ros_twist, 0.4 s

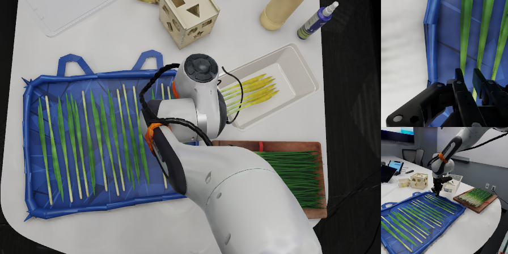R 627 106 45, -3 1 -100, -19 98 1, 19. Camera 435 198 853, 17 -15 -97, -1 -99 15

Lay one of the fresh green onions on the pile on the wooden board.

twist: {linear: {x: 0.000, y: 0.000, z: -0.002}, angular: {x: -0.01, y: 0.00, z: 0.02}}
gripper: {position: 0.018}
